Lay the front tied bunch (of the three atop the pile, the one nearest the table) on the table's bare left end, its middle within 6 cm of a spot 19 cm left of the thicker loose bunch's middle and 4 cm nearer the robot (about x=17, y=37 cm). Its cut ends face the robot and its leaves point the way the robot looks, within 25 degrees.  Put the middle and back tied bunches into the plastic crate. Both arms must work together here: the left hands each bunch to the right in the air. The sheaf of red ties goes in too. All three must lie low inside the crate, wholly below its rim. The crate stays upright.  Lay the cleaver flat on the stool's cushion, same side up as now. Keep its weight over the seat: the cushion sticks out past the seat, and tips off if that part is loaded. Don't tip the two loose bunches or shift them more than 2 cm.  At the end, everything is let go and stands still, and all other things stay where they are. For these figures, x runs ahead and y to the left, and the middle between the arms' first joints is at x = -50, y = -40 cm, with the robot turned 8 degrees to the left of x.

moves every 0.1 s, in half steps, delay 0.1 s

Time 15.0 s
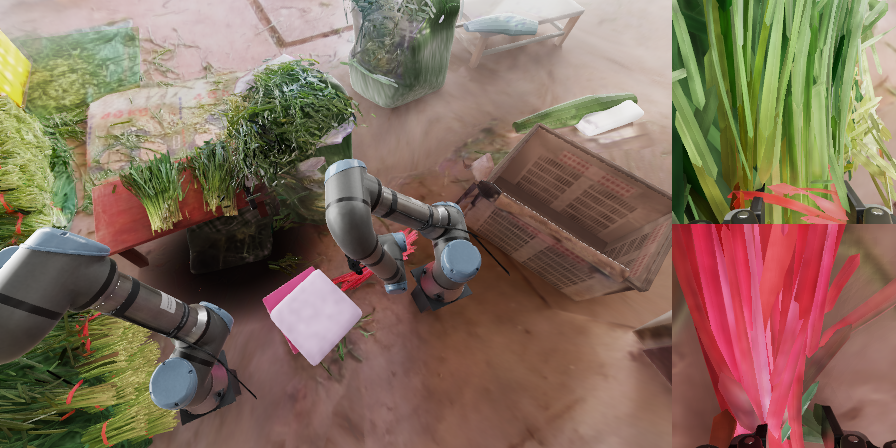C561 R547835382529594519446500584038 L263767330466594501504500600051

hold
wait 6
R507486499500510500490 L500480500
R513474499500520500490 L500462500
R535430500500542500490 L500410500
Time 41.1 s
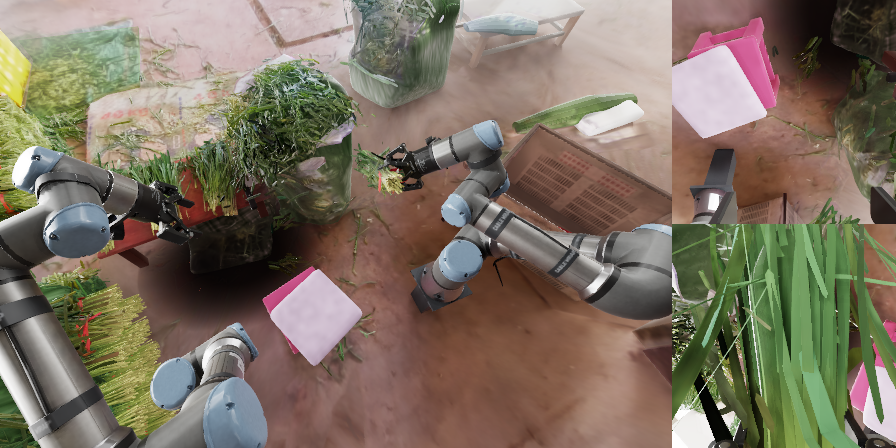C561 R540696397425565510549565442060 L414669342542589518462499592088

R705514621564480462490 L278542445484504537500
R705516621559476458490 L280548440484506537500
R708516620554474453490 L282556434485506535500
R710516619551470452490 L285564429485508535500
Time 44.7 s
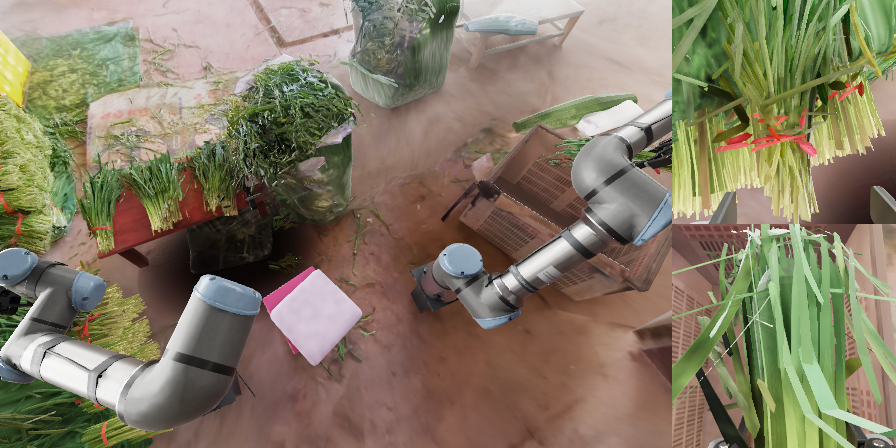C561 R758709419475594524570500572059 L317727304475597495480500598088

hold
hold
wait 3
R500518500 L496518498
R500534500 L492536499
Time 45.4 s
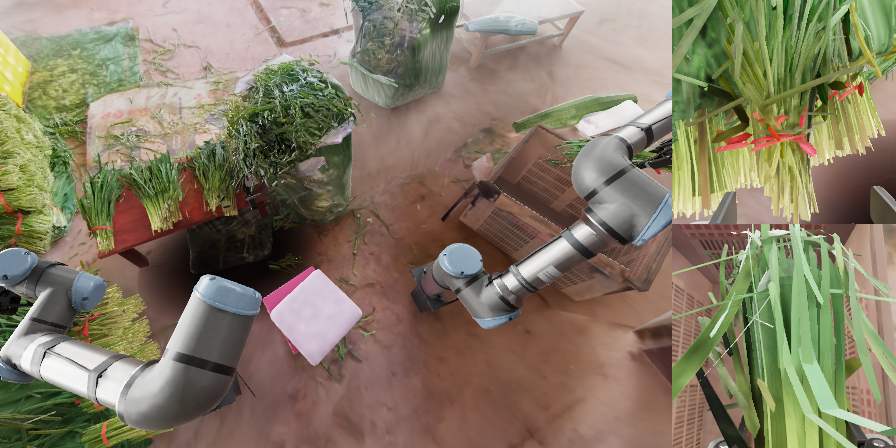C561 R758710419475594524570501572059 L317727304475597495480500598088

R500580500 L483580495500504500500
R500620500 L473620493500506500500
R500660500 L465646490500506500500
R498688499 L463660491
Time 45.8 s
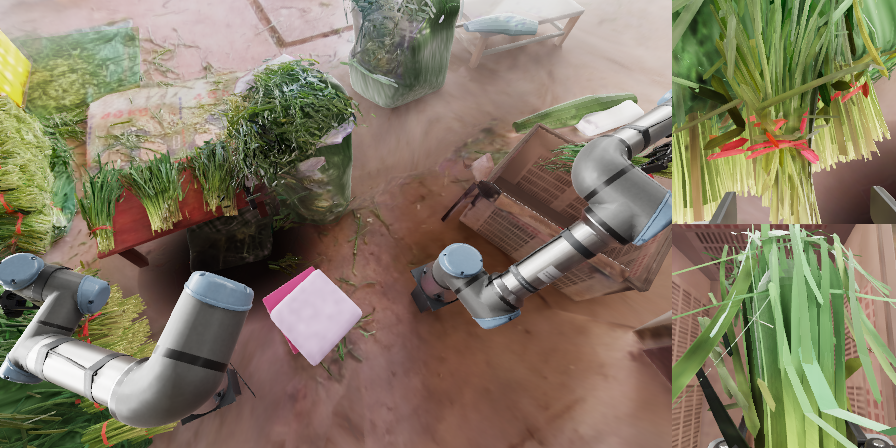C561 R758718419475594523570501572059 L315735303475597495481500598088

R498706499 L467646490
R498720499 L471626492
R499726497 L479600493
R499728497 L483582495
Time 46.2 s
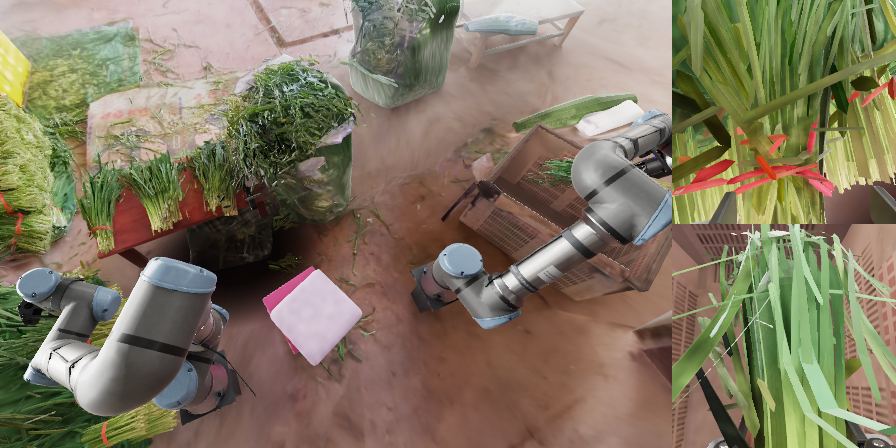C561 R759742419475594524570501572059 L310752302474597495482500598088

R497728497 L488556497
R497730497 L493536497
R497730497 L496520498500502500460
R499730497 L499510497500502500460
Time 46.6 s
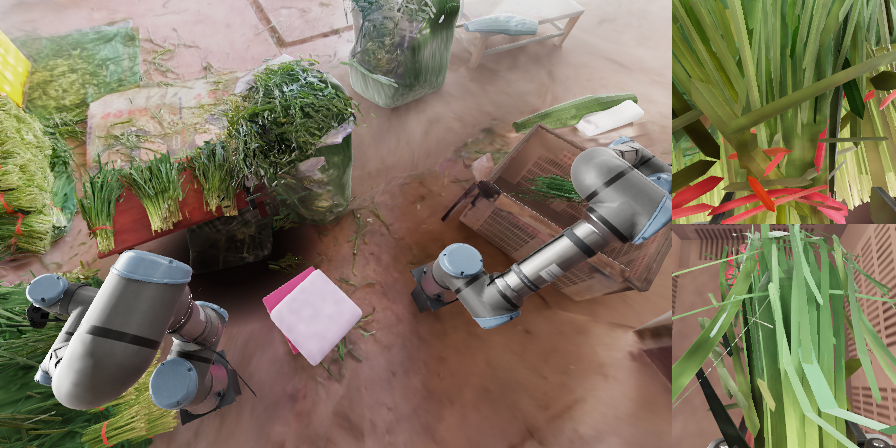C561 R758769419475594524570501572059 L309760302474597495483500598088

R499726497 L501506498500502500460
R499720497
R498680499 L503502499500500500460
R498642499 L502502501500500500460
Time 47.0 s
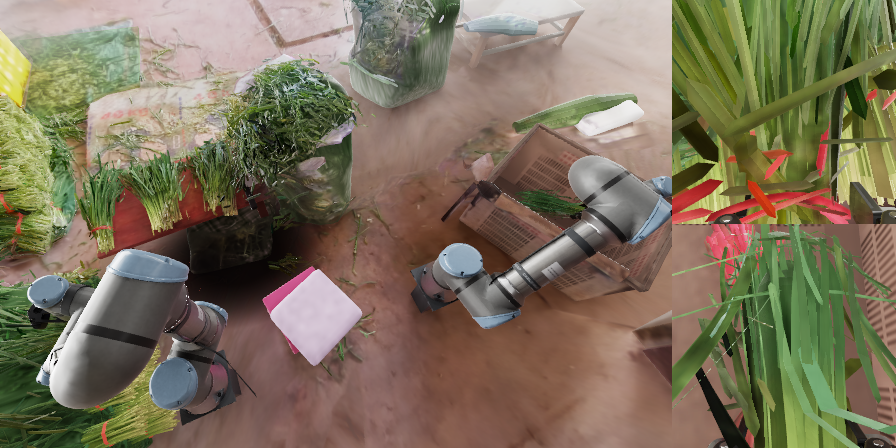C561 R758796419475594524570501572059 L308761302474597496483500599059

R496618498 L500500500500500500460
R496608498 L506494500500500500460
R498598499 L504496500500500500460
R498590499 L504496500500500500460
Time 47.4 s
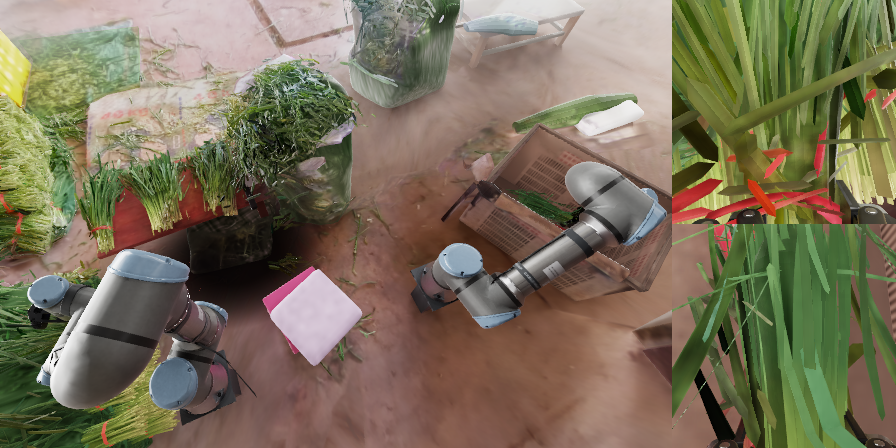C561 R758812418475594524570501572060 L309761302474596496483500599046

R500578500 L504496500500500500460
R500568500 L502496501
R500548500
R502532501
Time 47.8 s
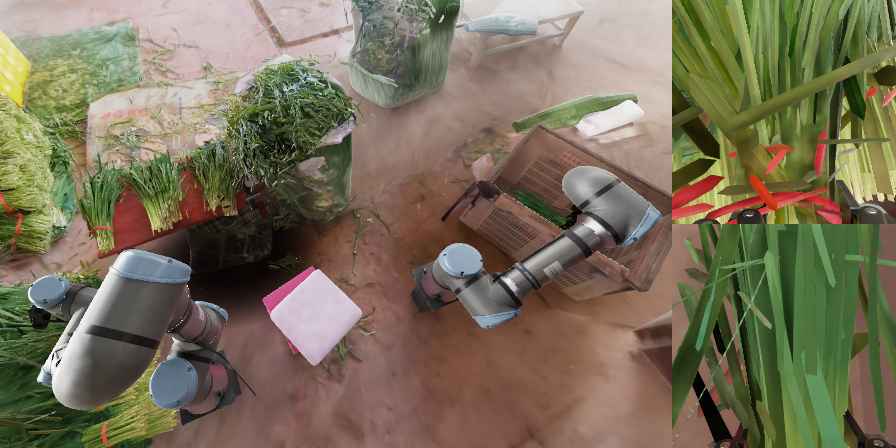C561 R758822418475594524570501572059 L309761302474597496483500599046

R502518501500500500529
R500512500500500500529
R498510499500500500529
R499508497500500500529
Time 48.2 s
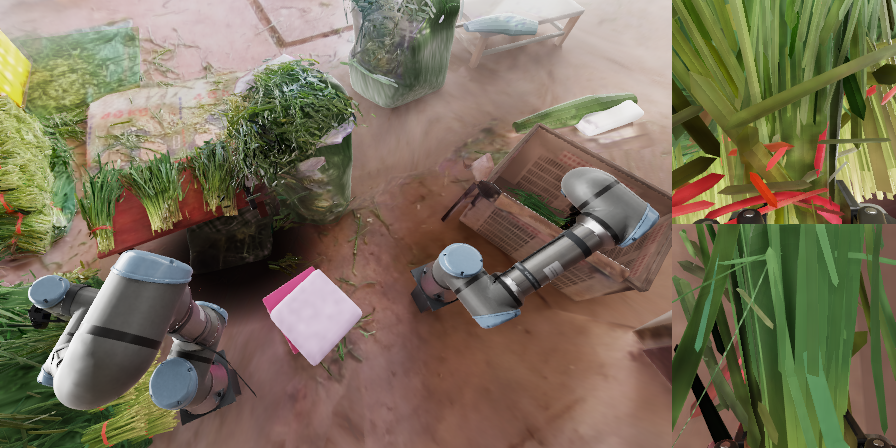C561 R758824419475594524570500572062 L309760302474597496483500599046

R496508498500500500524
R498504499500500500508
hold
hold
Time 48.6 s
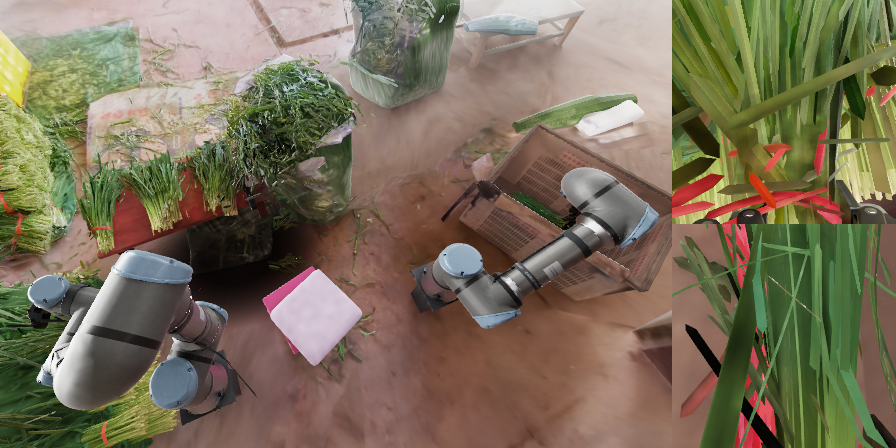C561 R758825418475594524570500572088 L309760302474596496483500599046

hold
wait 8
R502476501 L500484500
R502454501 L500466500
R502394501 L500418500
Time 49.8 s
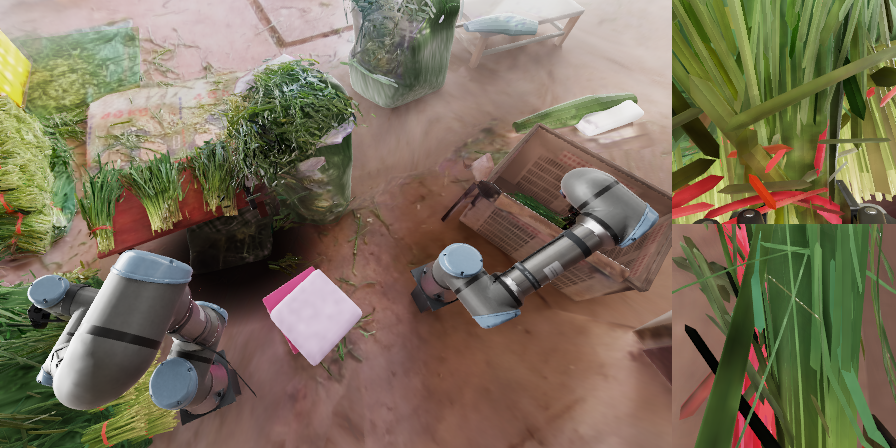C561 R758825418475594524570501572088 L309760302474597496483500599046

R502340501 L500372500
R502294501 L500328500
R502262501 L502300501
R500246500 L510282507501496498490
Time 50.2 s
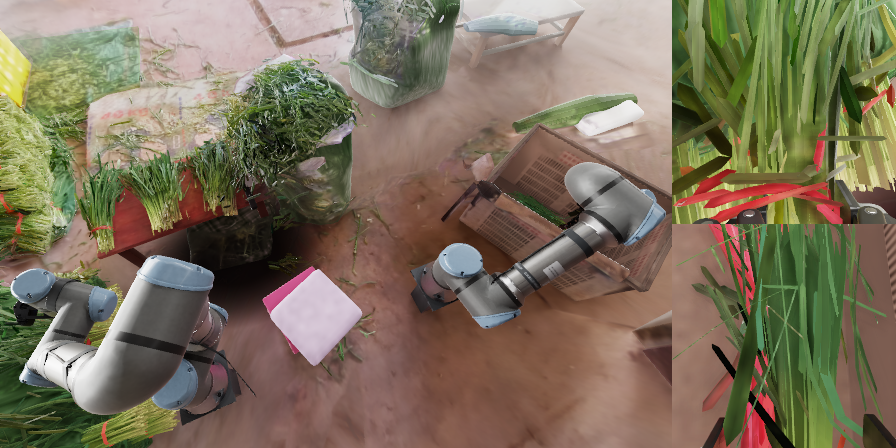C561 R758805418475594524570501572088 L309744302474597496483500599047

R500236500 L521274513502494496490
R493232501 L540274528503488493490
R484232502500502500500 L558278542503484488490
R456238505501506503500 L583292561504478484490
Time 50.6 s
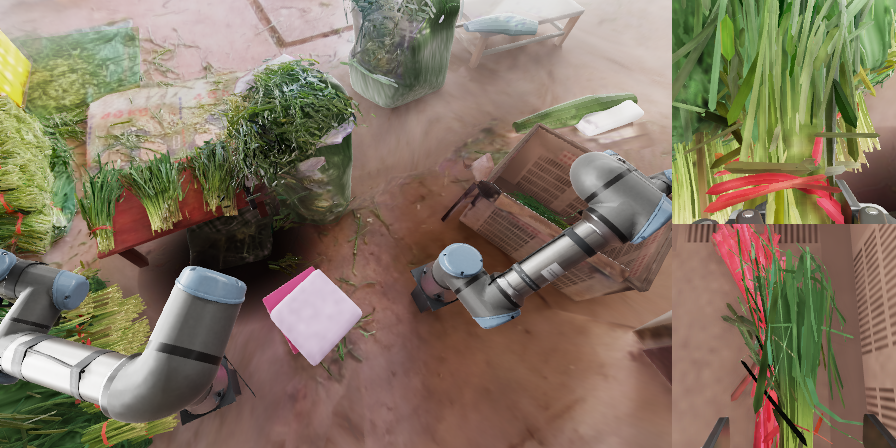C561 R758778418475594524570501571088 L311721304476597496481500598047

R431244510500510504500 L603304576506474481490
R386268517501518509500 L623324589508470475490
R350290521500522511500 L640338596510466472490
R312332525498528514500 L659362602513466469490
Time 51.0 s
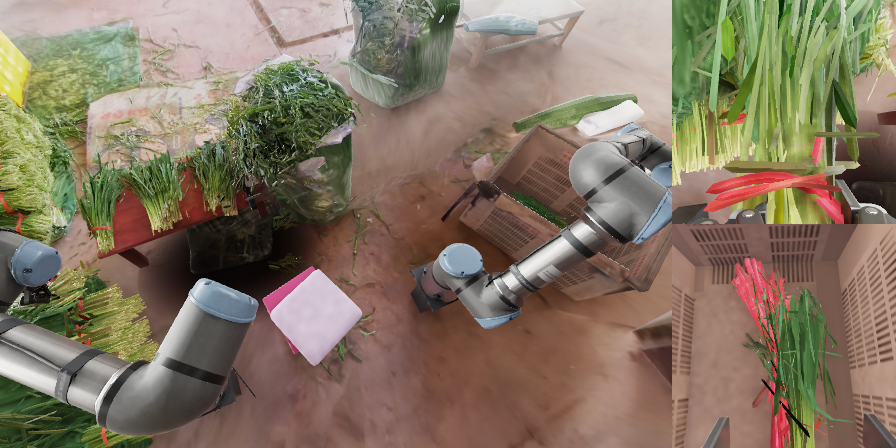C561 R751748419474593525573502568088 L322698312484599496471499596046

R284366528497532516500 L673380604515466465490
R264398530499536519500 L688402601518468462490
R252422532499538519500 L697420598519470460490
R245436533499538519500 L708438594522474459490
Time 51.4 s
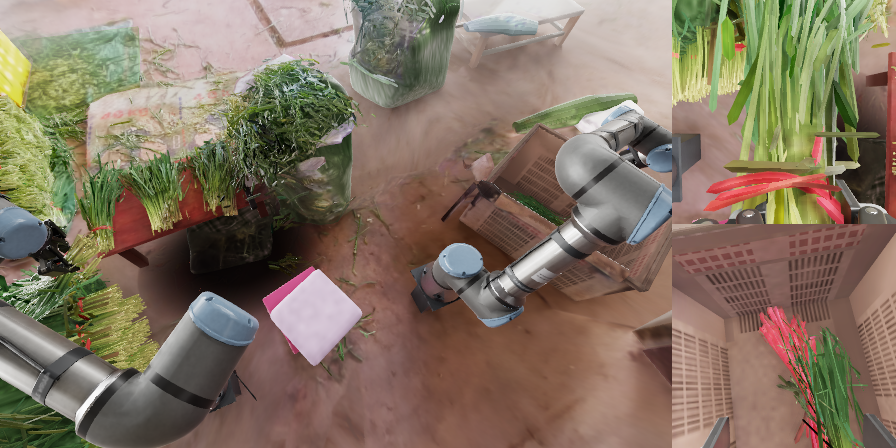C561 R726730423471592527581508558088 L341683325499600501458498591046

R242446535499538519500 L714454590522476457490
R240450534499538519500 L721466584524478458490
R241452532498538521500 L723476579525482456490
R240452529498540521500 L725484573524486458490
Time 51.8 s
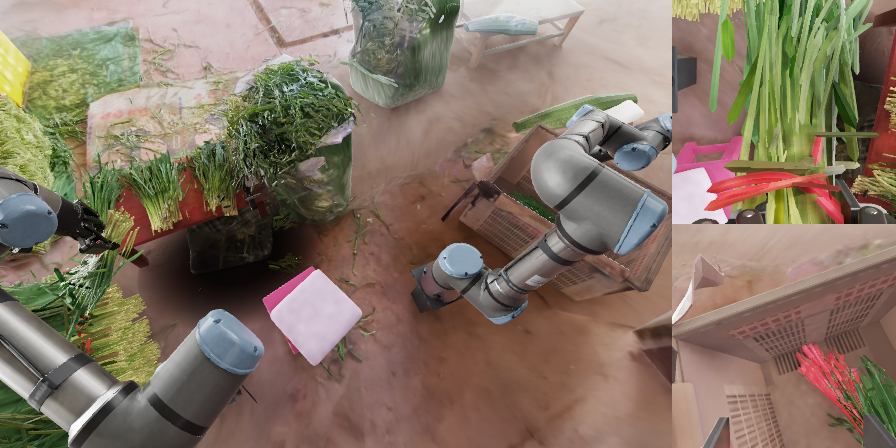C561 R695723427468590531588515545088 L366677336515598511448498586046

R239452527497540523500 L728490568522490457490
R240452520494540526500 L731494560522494457490
R239450516493540527500 L733496555522498459490
R240448510489540532500 L733498549522502459490
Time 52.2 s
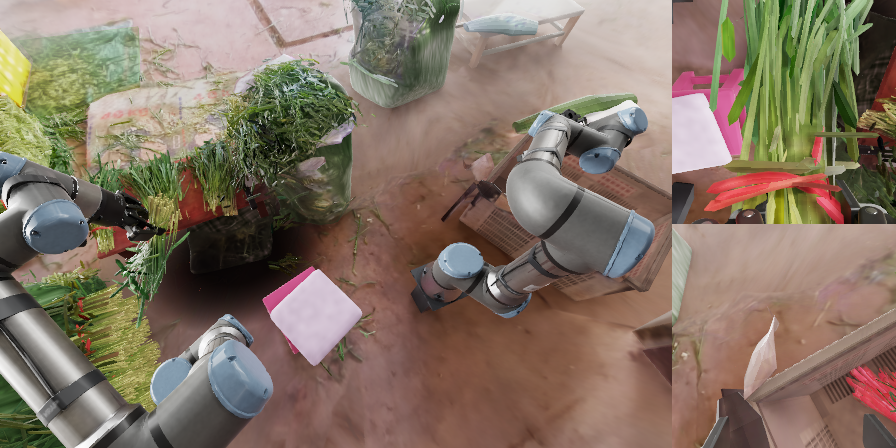C561 R664717431466587535593525529088 L393676345531592522444499583046

R238448503485540535500 L734500542521504461490
R240446493481540540500 L734502536521508461490
R240444484478538543500 L736504532521510461490
R241442471472538547500 L736506528520514463490
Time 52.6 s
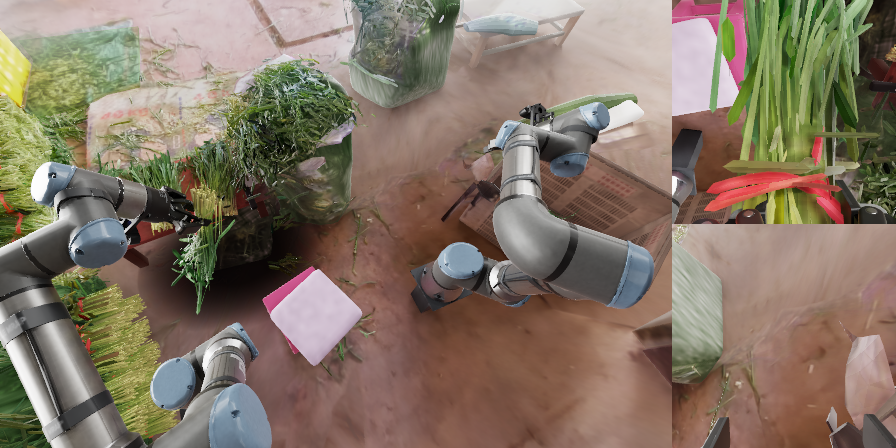C561 R633711432460584537591539511088 L421676351546584530445501584046

R243440461467538551500 L737508524520516463490
R245438447461538557500 L737508520519518465490
R248436435456538562500 L738508518519520465490
R252438419448536563500 L732508516518520467490
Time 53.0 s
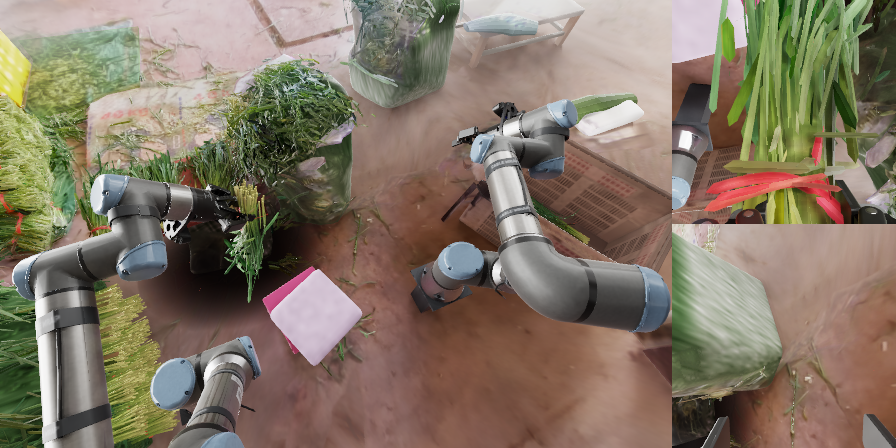C561 R601704428448579533581557490088 L449677355559573533450501587046

R255438406441532562500 L725508512518520467490
R262442391432528558500 L688506508514518471490
R267444378423526554500 L651506503512514477490
R273448365414522549500 L600504499506510485490
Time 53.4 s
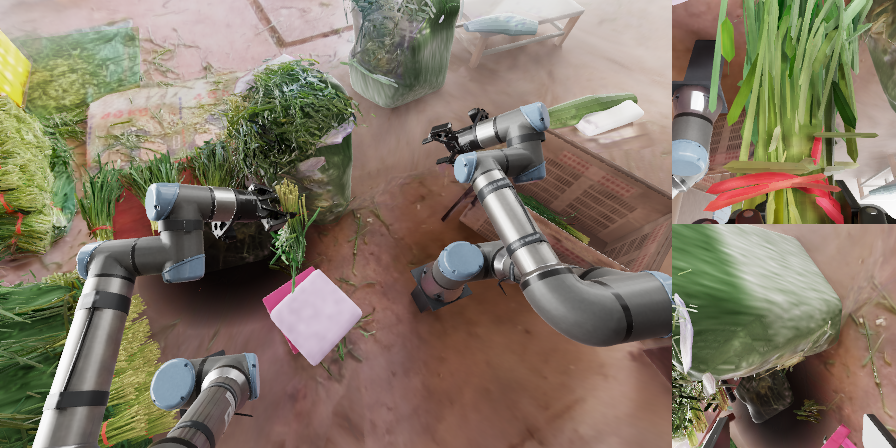C561 R572696418433570524561571465088 L475678358571562533457500590047

R277452354409518546500 L562502498504506491490
R283456345402512541500 L534500497502504494490
R289458337399508540500 L518500499
R294460329394504536500 L510498498
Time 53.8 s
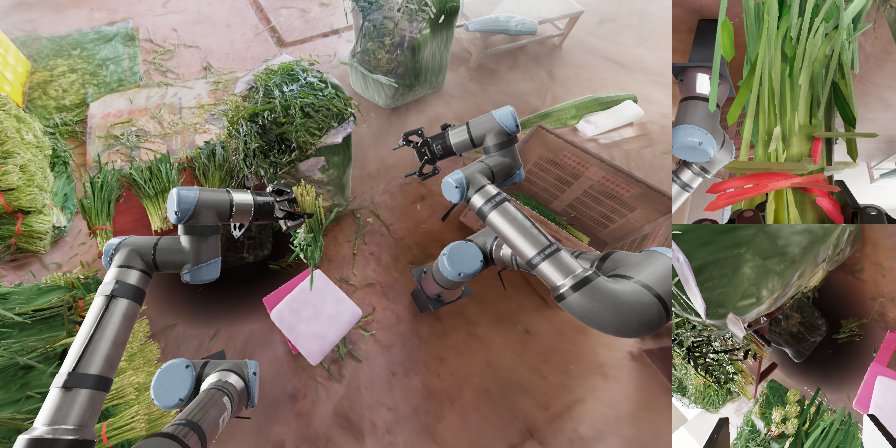C561 R544691402421561506543562435088 L484679358575558532460500592047

R298462321388500533500 L505498498
R305466320387496531500
R310466318385492530500
R341472342400492525500
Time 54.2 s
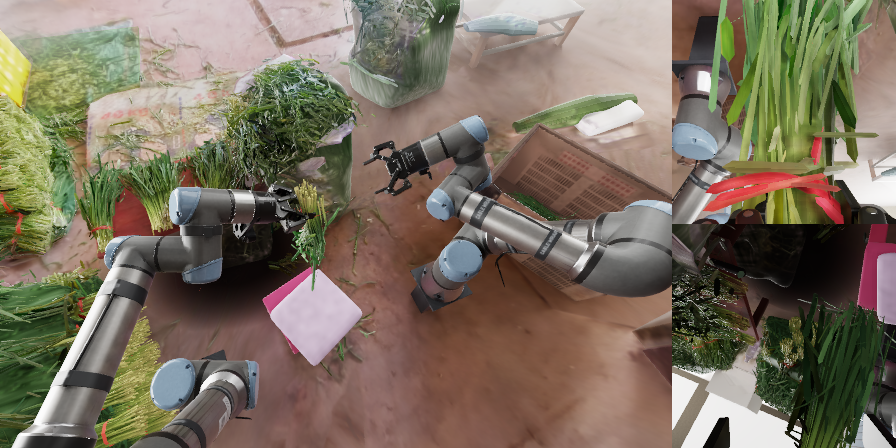C561 R520686383413546484535535413088 L485678357575557532461500592047

R371476363417492521500
R413484403442494515500
R448490437464496509500
R474494465481498505500
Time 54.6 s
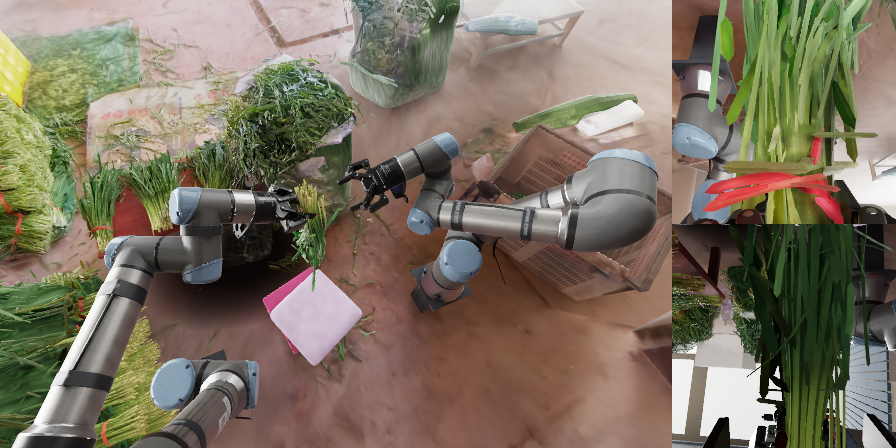C561 R503683367410529468535505407088 L485678357576557532461500592046

R488496482490498502500
R495498491
R499498497
hold
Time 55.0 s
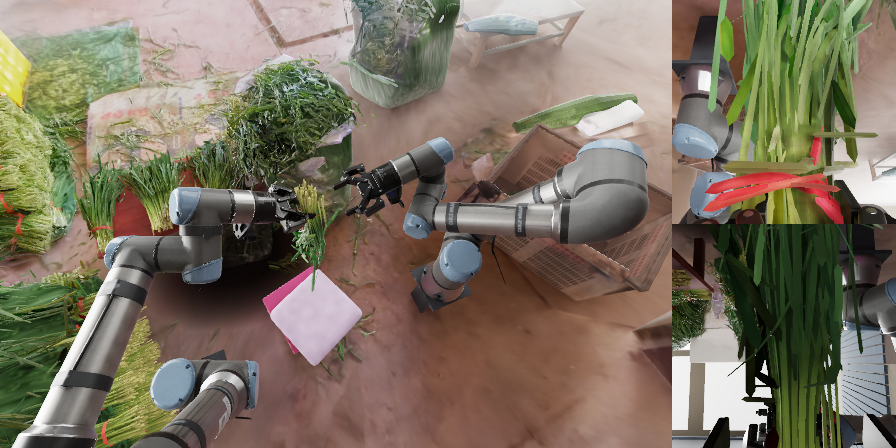C561 R501683364410526465536500407088 L485678357576557532461500592046

hold
hold
hold
hold
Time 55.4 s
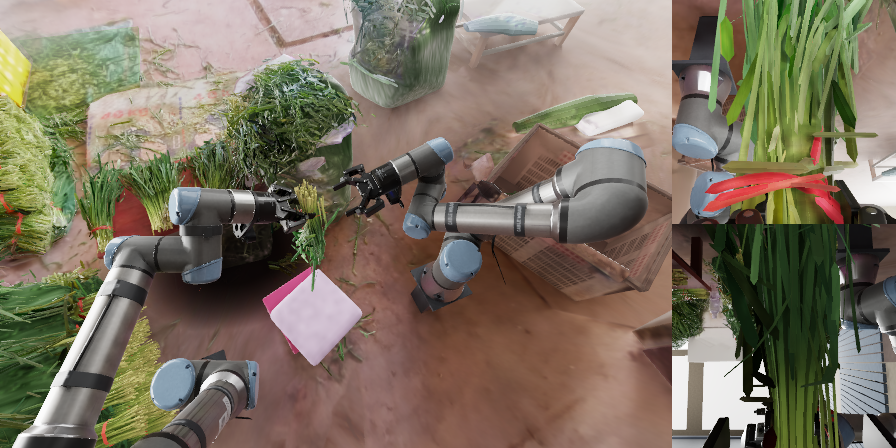C561 R501683363410526465536500407088 L485678357575557532461500592046

hold
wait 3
R489502495
R480506491
R458512482
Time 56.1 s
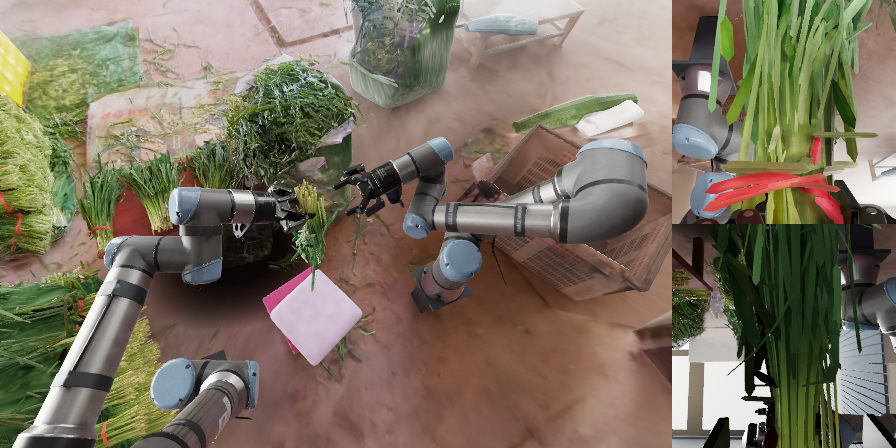C561 R500683364410526465536500407088 L485678357575557532461500592046

R437518474
R423524467
R413526465
R413526465
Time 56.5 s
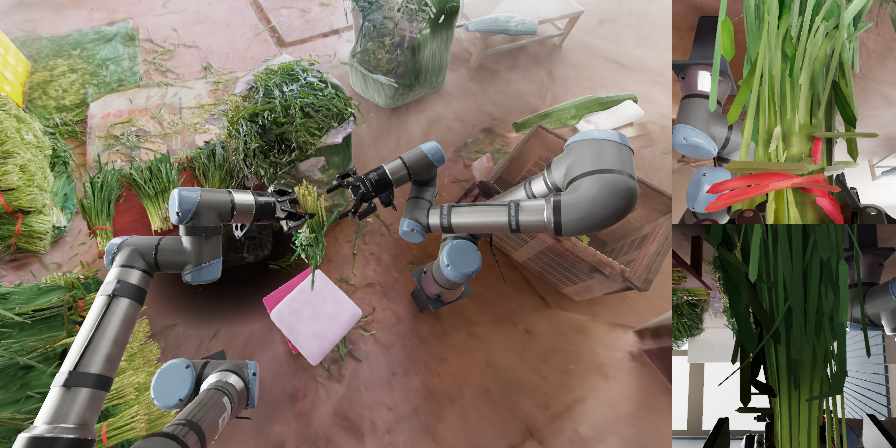C561 R494685361410526465536500407088 L485678357575557532461500592046

R415524464
R423522467
R428520470
R437518474
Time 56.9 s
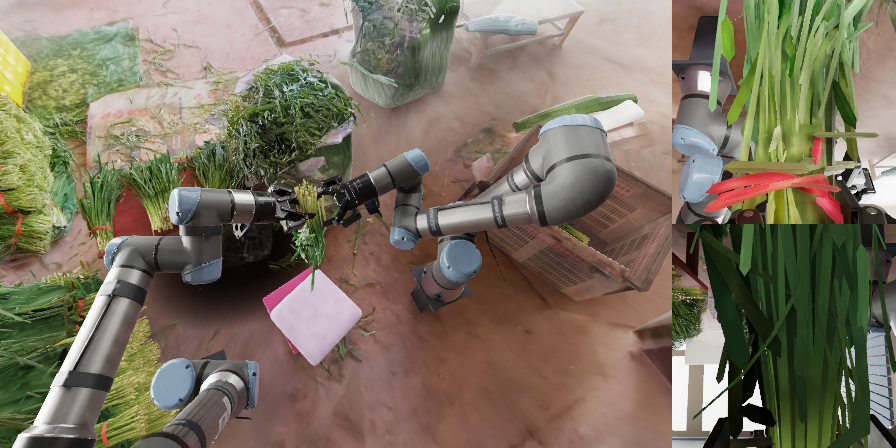C561 R484688357410526465536500407088 L485678357575557532461500592046

R443518476
R459512483
R473508486
R486506492500500500460
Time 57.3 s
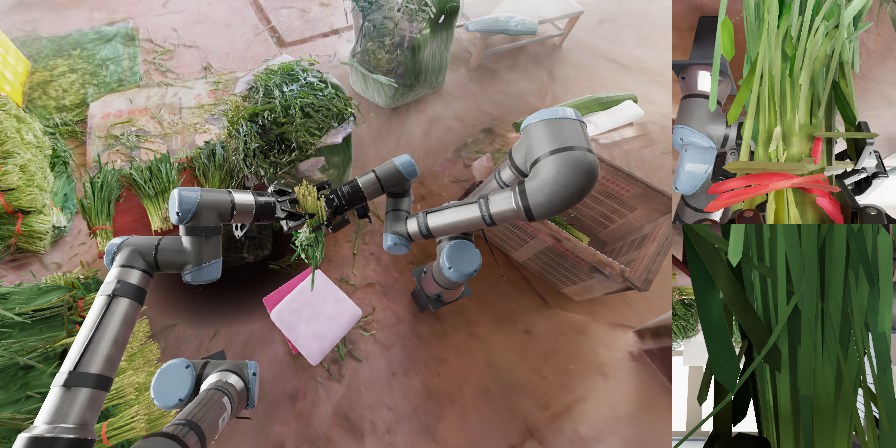C561 R477690355410526465536500407088 L485678357575557532461500592046

R493504495500500500460
R497502497500500500460
hold
R499502497500500500460
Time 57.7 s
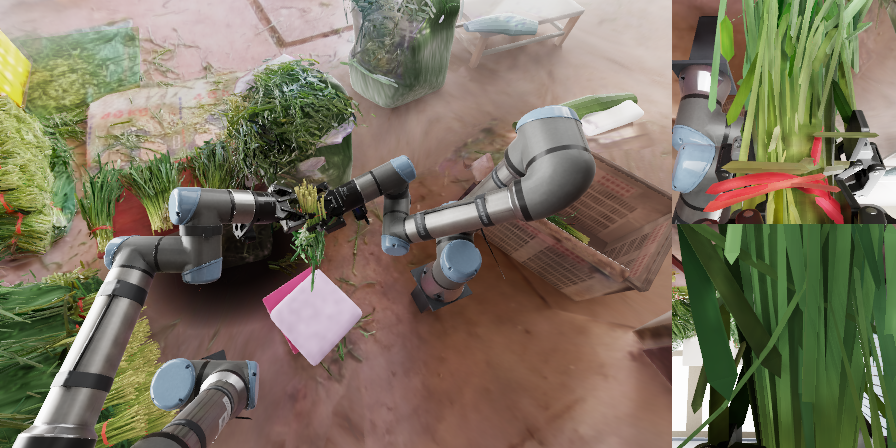C561 R476690354410526465536500407067 L485678357575557532461500592046

R497502501500500500460
R499502502500500500460
R499502502500500500460
R500502500500500500460
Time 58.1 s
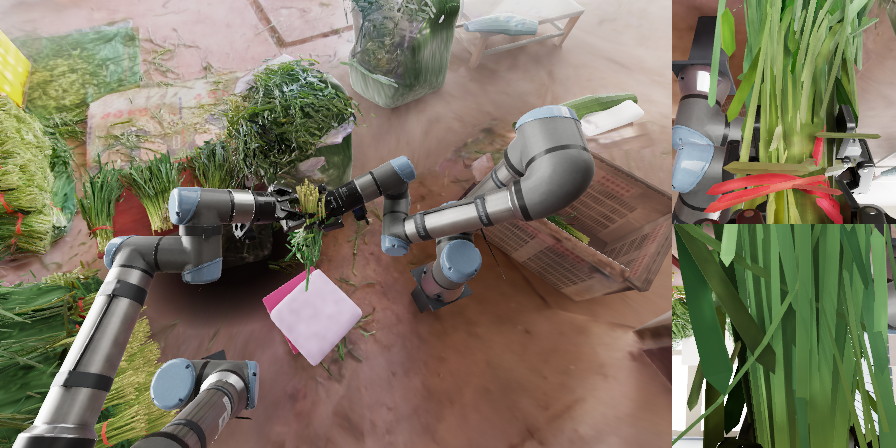C561 R476690354410526465536500407056 L485678358575557532461500592046

hold
hold
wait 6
L501500498500500500540
L501500498500500500540
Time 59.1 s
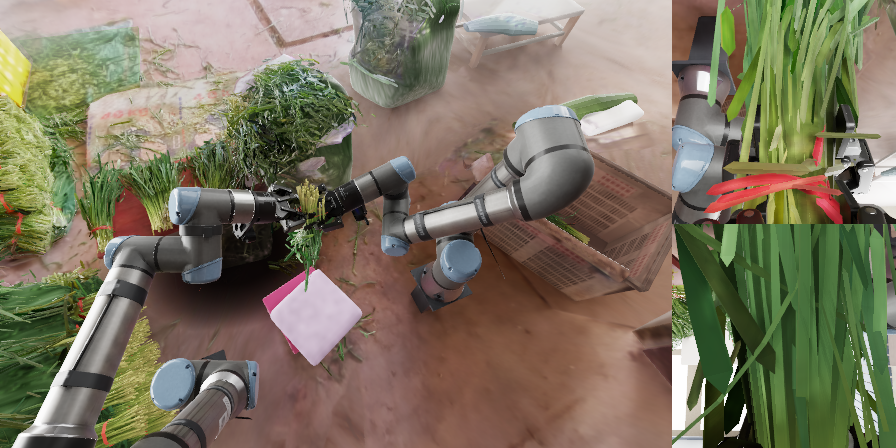C561 R476690354410525465536500407056 L485678358575557532461500592046

L501500498500500500540
L501500498500500500540
L501500498500500500540
L500502500500500500527
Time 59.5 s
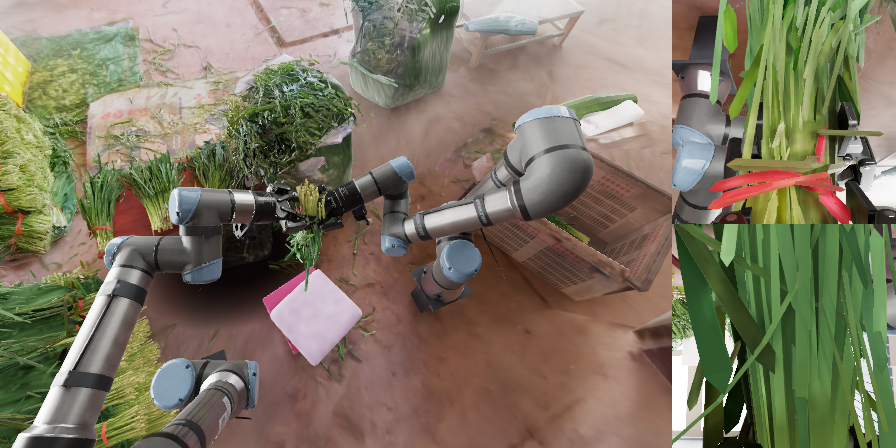C561 R476690354410526465536500407056 L485678357575557532461500592068

L499502502500500500512
hold
hold
hold
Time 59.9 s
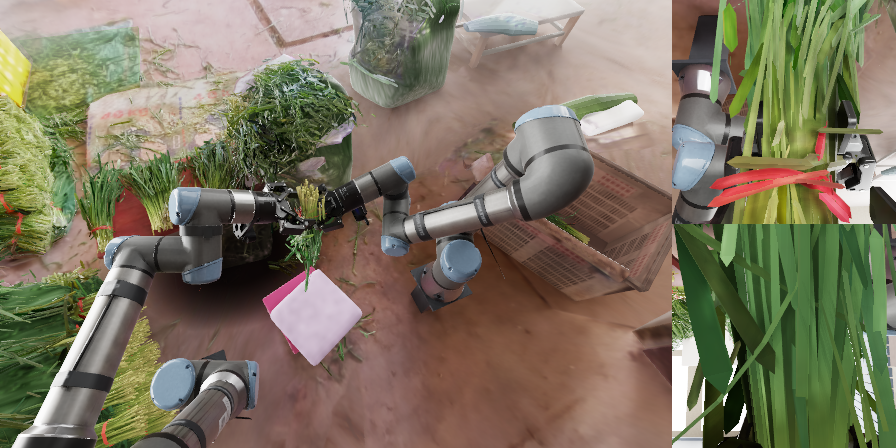C561 R476690354410526465536500407056 L485678357575557532461500592087

hold
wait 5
R515500511506500496490 L488492493500506506500
R528502521513500495490 L477482488500512511500
R569506548529500488490 L445464477501528529500
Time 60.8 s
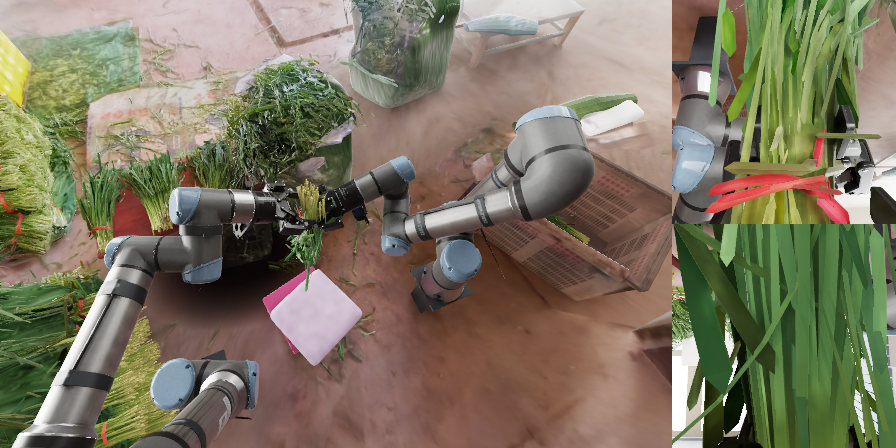C561 R477690354410527465536501407056 L484678357575558531462500592088

R604512572545500482490 L416448467502542542500
R640516596559500477490 L395456466504556558500
R664518610570500473490 L381466469502566566500
R680520619578498470490 L378504485502574572500
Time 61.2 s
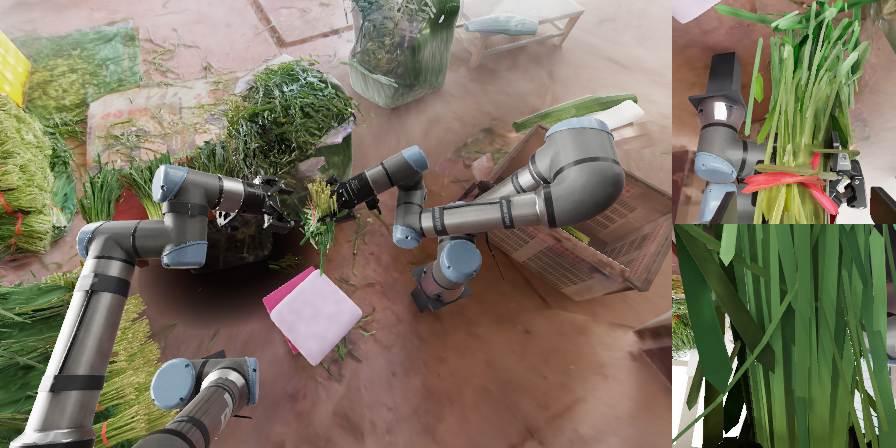C561 R487691362412537471536514408056 L476674355569569522476494597088

R691522624580498469490 L380536501502578577500
R695518625580496469490 L389582527504578578500
R699518625580496469490 L398618546504580578500
R700516623577494467490 L406648564510578578500
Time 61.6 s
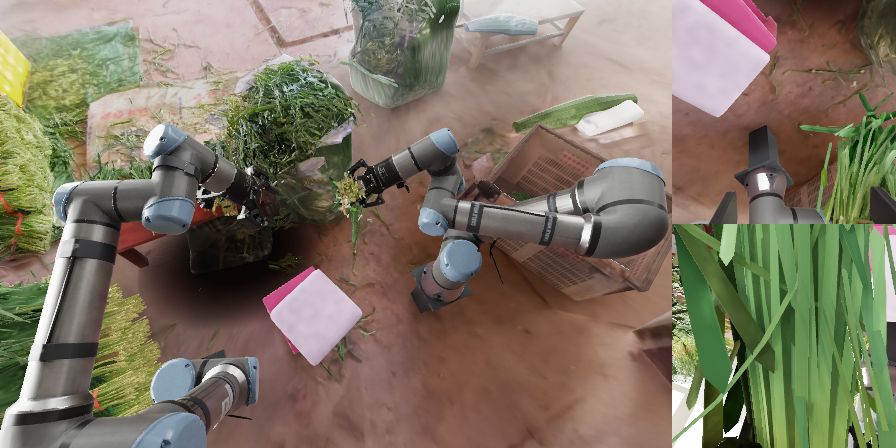C561 R509693377418555486540538417056 L462678355548588504509490599088

R701514622575492466490 L411668577518576577500
R702512618571488465490 L416678586527574574490
R703508616569486466490 L419684589533572570490
R706506613563482464490 L423688591541570567479
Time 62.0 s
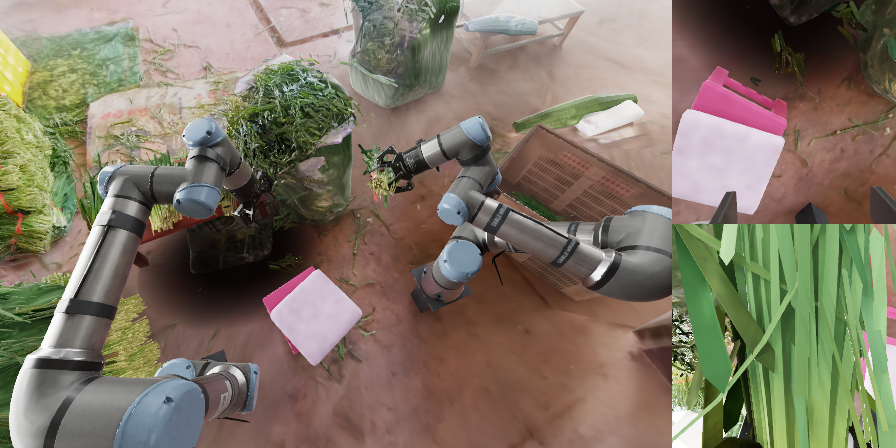C561 R532695393426568504549557434056 L451697364518598500543492590088

R706504609559480464490 L424688592544570564479
R708502605554476464490 L427688591550568562473
R709502601549474462490 L429688592552568561479
R711498598543470460490 L433680587552566557475
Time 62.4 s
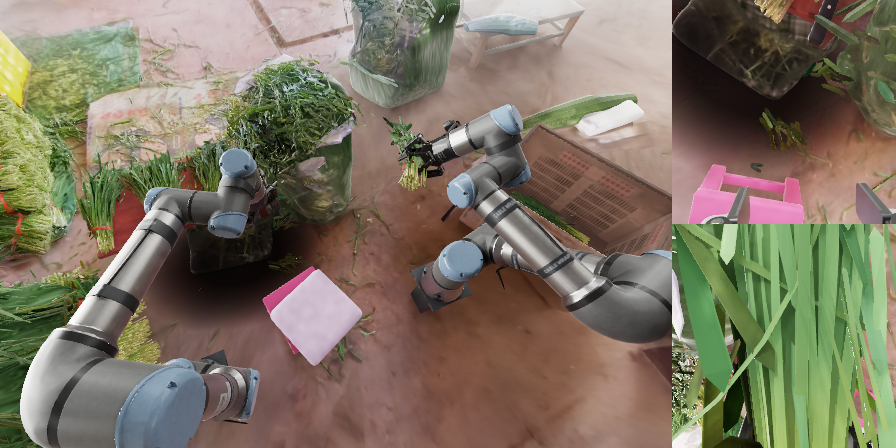C561 R557696407436575517562563454056 L441720376494598517569492572070

R714496595539468460490 L435674581553562555481
R716494589531464457490 L447640564542552544483
R719494584527462457490 L457610549535540534488
R723494573522460457490 L472572530523526523492
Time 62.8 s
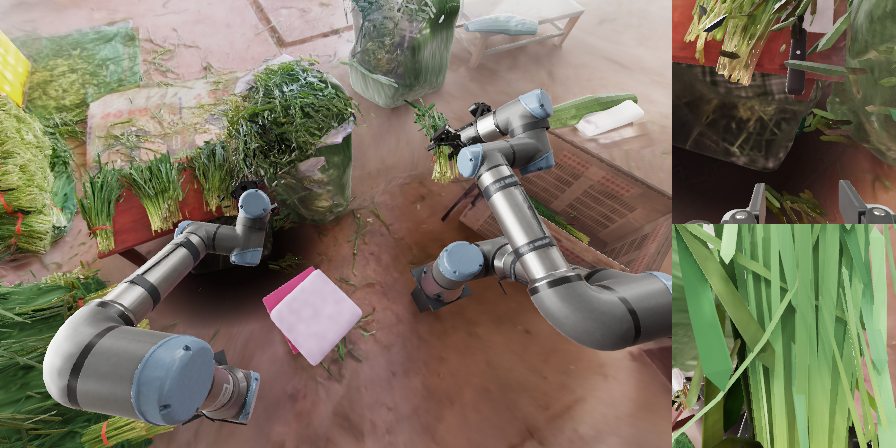C561 R582696418447582523577557473056 L434741386480589541587496550050

R726496561520458458490 L482542516513516514500
R731500545518456462490 L491522507508508508500
R732504533517456466490 L495510502503504503500
R732508516515456469490 L497504501
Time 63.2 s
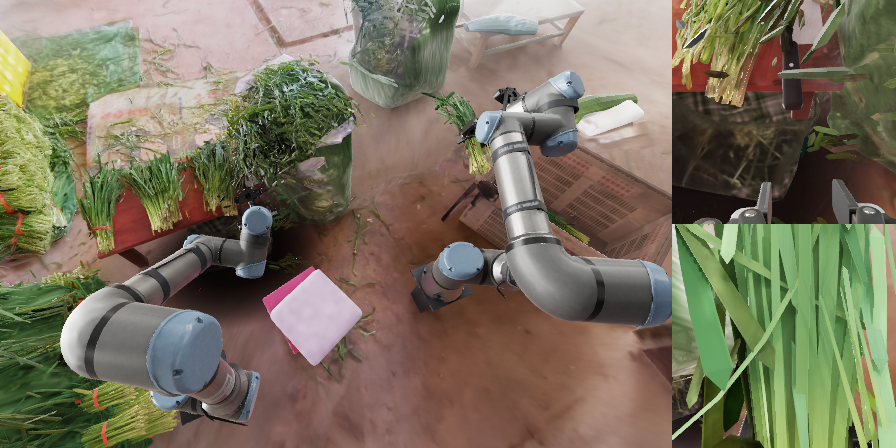C561 R613695427460589522590542495056 L431748389478584549591500542044

R733512503514456473490
R731514487513456479490
R730518473511456483490
R728520459510458487490
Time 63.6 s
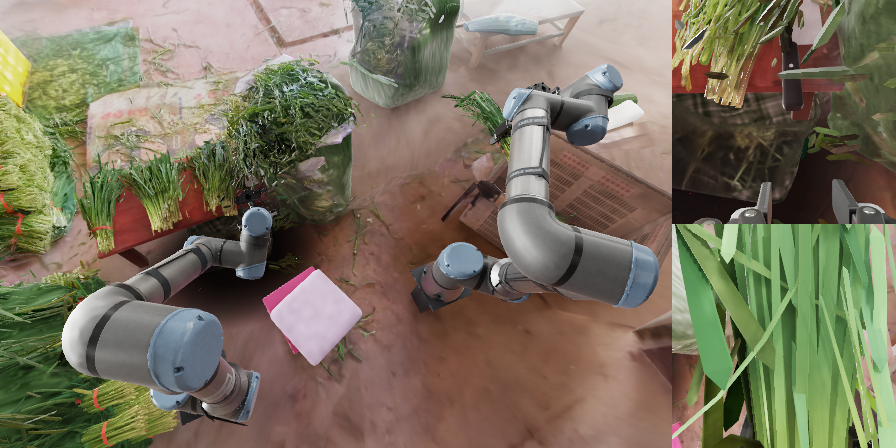C561 R637696428465591521594533511055 L431749389478584549591500541044

R727524450508458490490
R723526440507458494490
R720530430507458499490
R716532424506458500490
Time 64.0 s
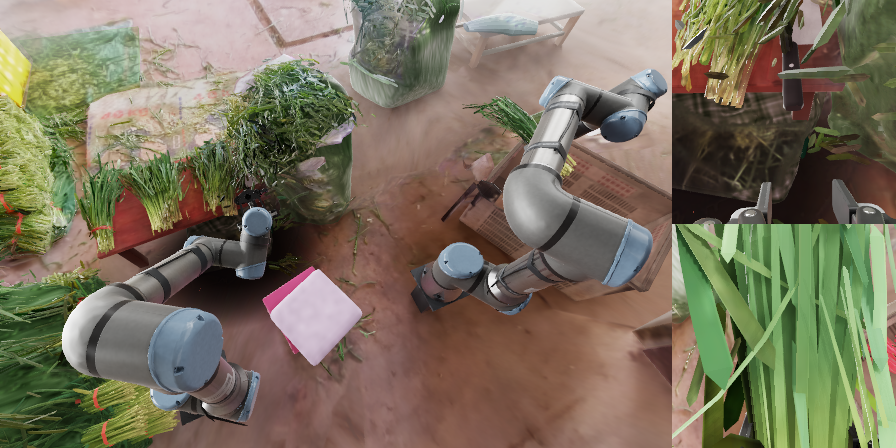C561 R664699423466592518591528529055 L431749389478584549591500541044

R715532417506460502490
R714534414506460502490
R715534413505460504490
R713534412505460504490
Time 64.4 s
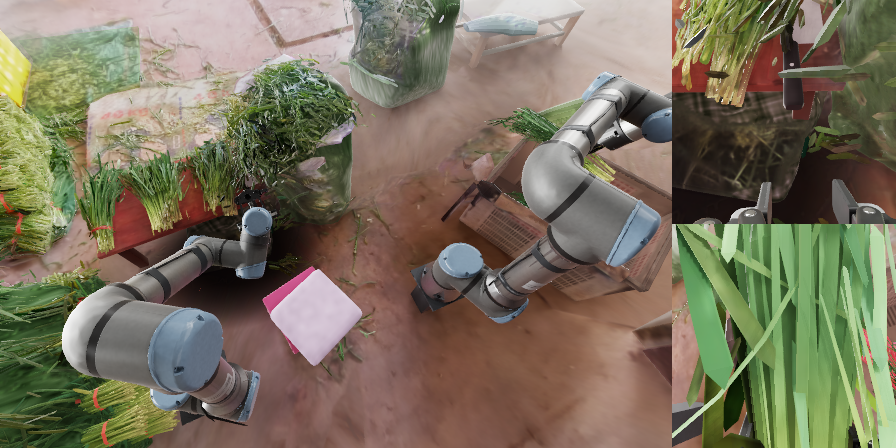C561 R694703412462592514584527547055 L431749389478584549591500542044

R713534412503460503490
R705534415503460503490
R700534417503462503490
R664528430503468503490
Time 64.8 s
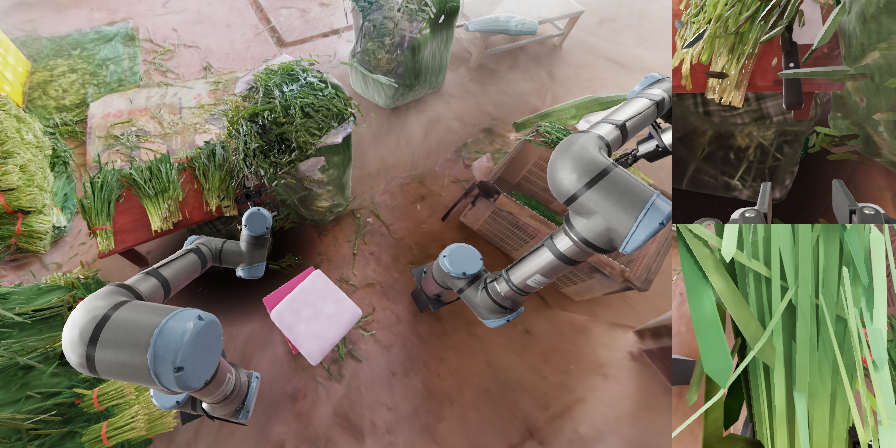C561 R716706404460591510576528559055 L431749389478584549591500542044

R632524445503474503490
R585516462501482503490
R551512476501490503490
R527508488
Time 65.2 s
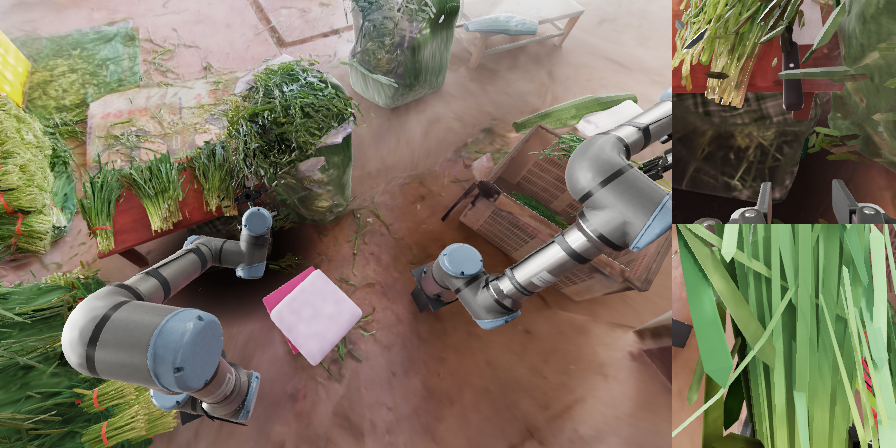C561 R734709396458590506568528568055 L431748389478584549591500542044

R513504495
R506504496
hold
hold
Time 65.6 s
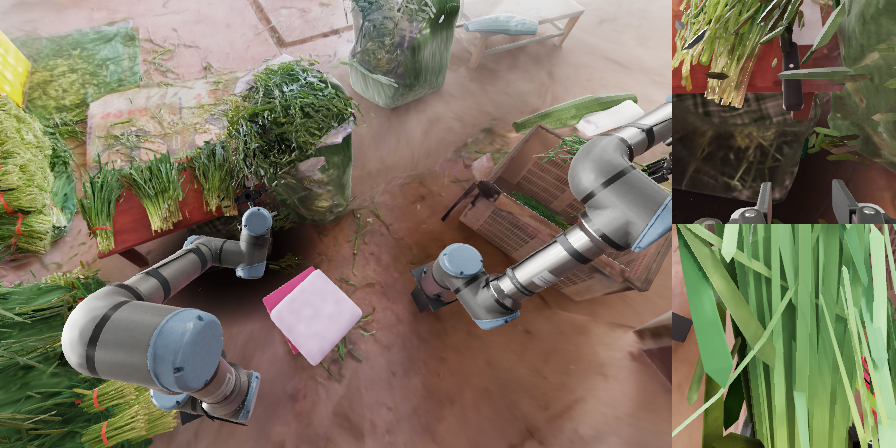C561 R736709395457590506567528569055 L431748389478584549591500542044

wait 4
R499516502 L493502517494500498500
R499534502 L487504531489500495500
R499580502 L466508575472498488500
R497622501 L448514613460498481500
